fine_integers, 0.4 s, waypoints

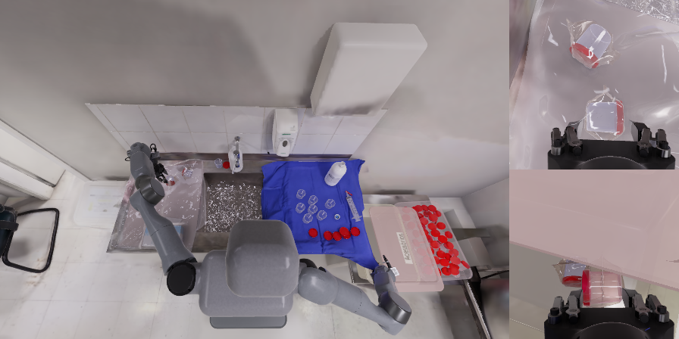R 70 -817 142, 19 -37 -91, -94 -32 -7, 54. L 572 515 402, -3 -20 -98, -95 -30 9, 67. Camera -20 -11 1637, 47 -2 -88, 0 -100 2
7033,-81672,14197,23419,-17056,5673,5383,57195,51532,40225,23958,-17332,1318,6694

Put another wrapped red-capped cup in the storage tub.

7271,-82910,11237,23396,-16832,5404,5146,57250,51347,39524,23962,-17331,1353,6776
